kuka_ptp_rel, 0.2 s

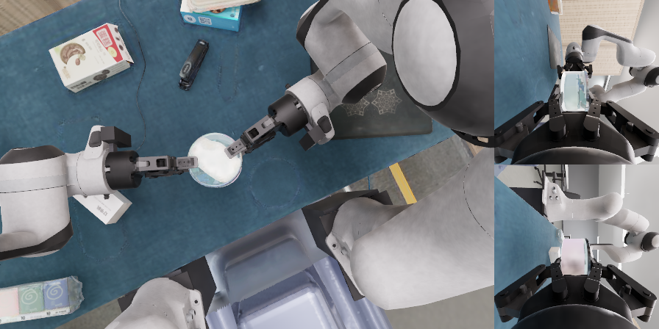R joints -3 21 -4 -153 71 84 49, 255 -33 149, -23 97 5, 1 -5 100, 51. L joints 10 20 -2 -151 -65 87 36, 264 50 150, -29 -96 -1, -1 -1 100, 51. Camera 156 -29 799, 10 -3 -99, -37 -93 -1

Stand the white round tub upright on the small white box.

R: GRIP(18.3)
L: PTP_REL {A1 -0.07, A2 -0.22, A3 0.07, A4 -0.15, A5 -0.01, A6 0.25, A7 -0.09}
L: GRIP(10.6)
